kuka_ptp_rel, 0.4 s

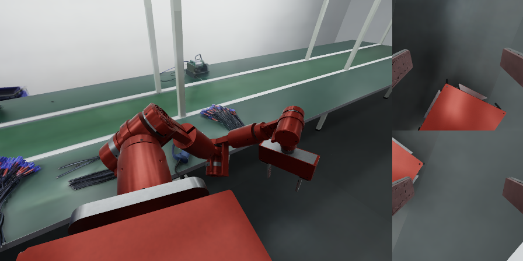R joints 166 -53 -112 -107 81 149 15, 369 -413 144, 13 -6 -99, 62 -78 13, 94. L joints -126 -71 126 -117 -32 122 -79, 502 379 57, 24 3 -97, 50 -86 9, 94. Torso joints 551. Base. Head 72 34. Camera 68 56 596, 25 77 -58, 95 -31 0

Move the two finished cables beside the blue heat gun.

R: PTP_REL {A1 0.10, A2 0.00, A3 0.00, A4 0.00, A5 0.00, A6 0.12, A7 0.00}
L: PTP_REL {A1 0.05, A2 0.00, A3 -0.63, A4 0.22, A5 0.45, A6 -0.03, A7 -0.43}
SET_torso({t1 12.0})
